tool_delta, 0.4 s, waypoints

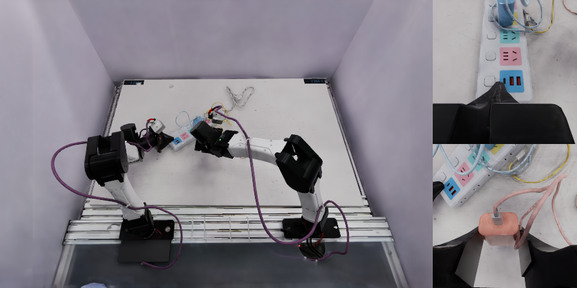R -68 854 507, -23 70 67, 95 30 1, 43. L -222 898 569, 76 27 59, 61 -1 -79, 0. Camera 946, -2 86 51, 100 2 0

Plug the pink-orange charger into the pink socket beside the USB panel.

R546420539537534438457 L477503498502493494500
